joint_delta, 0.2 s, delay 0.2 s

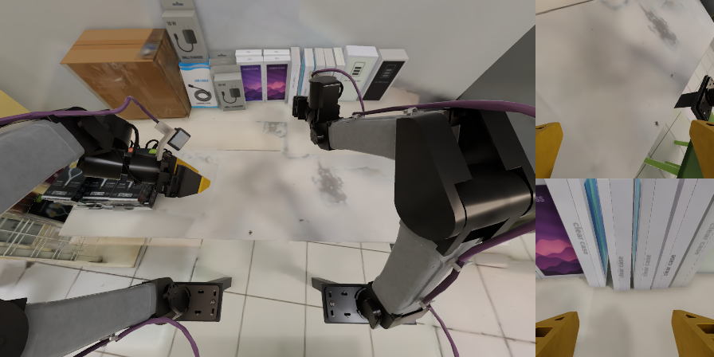R joints 15 120 73 23 15 6, 566 -126 108, 91 -2 -40, -2 -100 0, 65. L joints 16 89 64 -71 51 50, 269 175 150, 14 -76 -63, -56 -59 58, 92. Camera 84 3 525, 43 2 -90, 1 -100 -2

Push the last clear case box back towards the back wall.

R527338496313528521528 L500500500500500500501
